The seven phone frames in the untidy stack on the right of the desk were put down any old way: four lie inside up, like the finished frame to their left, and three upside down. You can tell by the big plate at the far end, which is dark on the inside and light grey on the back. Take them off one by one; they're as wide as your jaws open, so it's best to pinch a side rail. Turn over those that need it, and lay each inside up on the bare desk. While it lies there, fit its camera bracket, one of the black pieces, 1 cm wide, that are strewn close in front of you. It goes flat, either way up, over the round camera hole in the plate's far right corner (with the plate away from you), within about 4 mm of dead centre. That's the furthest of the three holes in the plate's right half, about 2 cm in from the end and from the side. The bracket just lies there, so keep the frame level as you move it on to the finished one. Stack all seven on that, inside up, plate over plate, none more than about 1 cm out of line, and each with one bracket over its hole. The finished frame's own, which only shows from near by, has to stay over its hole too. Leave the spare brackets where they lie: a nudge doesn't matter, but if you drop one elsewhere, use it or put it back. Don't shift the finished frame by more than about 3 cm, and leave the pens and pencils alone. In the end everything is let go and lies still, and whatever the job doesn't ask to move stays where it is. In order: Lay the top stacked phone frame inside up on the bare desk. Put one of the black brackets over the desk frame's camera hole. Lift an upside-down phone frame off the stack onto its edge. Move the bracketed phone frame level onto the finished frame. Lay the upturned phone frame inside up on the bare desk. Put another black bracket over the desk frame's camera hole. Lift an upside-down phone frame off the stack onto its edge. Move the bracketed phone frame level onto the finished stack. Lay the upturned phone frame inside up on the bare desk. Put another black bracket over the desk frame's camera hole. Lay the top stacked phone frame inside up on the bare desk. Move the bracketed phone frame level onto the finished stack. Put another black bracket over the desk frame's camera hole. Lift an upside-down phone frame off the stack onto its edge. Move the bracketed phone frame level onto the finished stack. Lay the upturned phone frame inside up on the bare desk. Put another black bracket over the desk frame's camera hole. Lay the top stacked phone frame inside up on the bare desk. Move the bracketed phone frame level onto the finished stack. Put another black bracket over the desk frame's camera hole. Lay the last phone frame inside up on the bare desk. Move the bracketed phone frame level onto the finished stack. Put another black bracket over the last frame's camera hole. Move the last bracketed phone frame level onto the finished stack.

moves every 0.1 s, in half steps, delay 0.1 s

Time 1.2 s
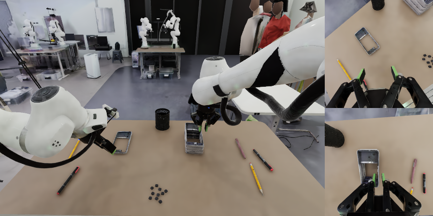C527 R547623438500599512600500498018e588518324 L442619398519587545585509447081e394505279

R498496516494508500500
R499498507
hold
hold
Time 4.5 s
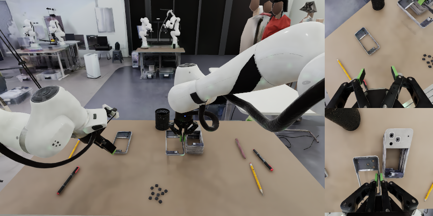C527 R516630422501600504600499501005e578522326 L442619398519587545585509447081e394505279

R418536448496496500495
R435540462497496499495
R468538485
R488536496
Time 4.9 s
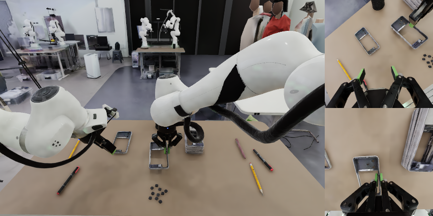C527 R503637413501600501600499504005e573524327 L442619398519587545585509447081e394505279

R502524506
R502516504
R501508502
R501504502
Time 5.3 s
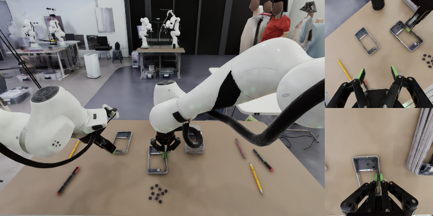C527 R502642413501600501600499504005e572526328 L442619398519587545585509447081e394505279

R501502502502500499514
R501502502502500499511
R500502500500500500511
hold
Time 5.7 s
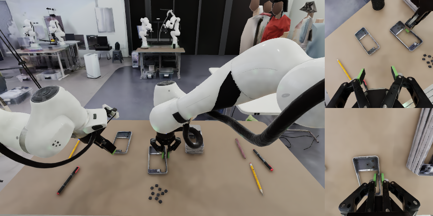C527 R502642413501600501600499504015e572526328 L442619398519587545585509447081e394505279

R499478498
R498454496
R488448455499516498500
R477464414497530499500
